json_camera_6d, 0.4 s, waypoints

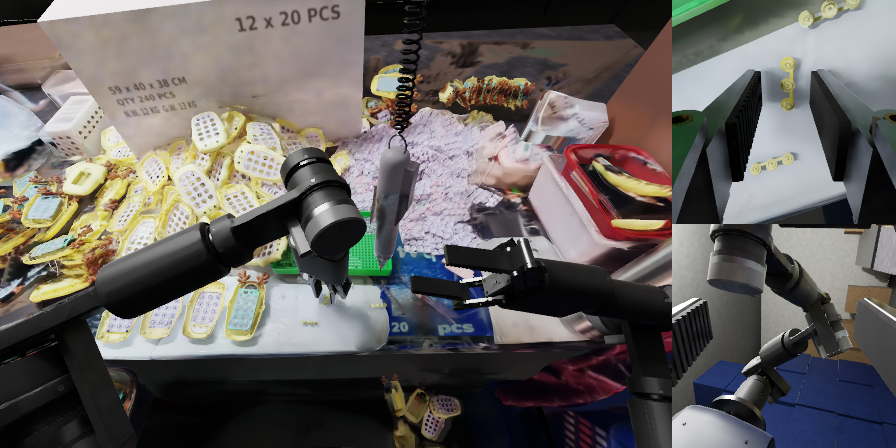R 103 52 346, -98 -16 -15, -21 52 83, 72. L -19 137 607, 4 57 82, 92 31 -26, 27. Camera 597, -4 -57 -82
{"right": {"position": [0.103, 0.052, 0.346], "rotation": [0.056, -0.838, 0.542, -0.214, 0.520, 0.827], "gripper": 0.072}, "left": {"position": [-0.019, 0.137, 0.607], "rotation": [0.401, -0.757, 0.515, 0.915, 0.310, -0.258], "gripper": 0.027}}

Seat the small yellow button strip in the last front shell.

{"right": {"position": [0.103, 0.052, 0.346], "rotation": [0.056, -0.838, 0.542, -0.215, 0.520, 0.827], "gripper": 0.075}, "left": {"position": [-0.019, 0.141, 0.613], "rotation": [0.399, -0.758, 0.516, 0.916, 0.305, -0.259], "gripper": 0.029}}
